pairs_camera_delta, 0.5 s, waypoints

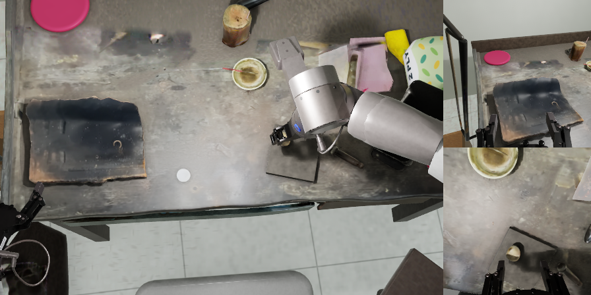R 136 -21 1003, -2 18 98, 97 -24 6, 52. L -338 63 886, 20 -83 52, 98 18 -10, 70. Camera 1023, 0 -27 -96

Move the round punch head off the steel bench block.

R: position x=-15 y=-2 z=+10 rotation rx=+0.6 ry=+1.8 rz=+8.0
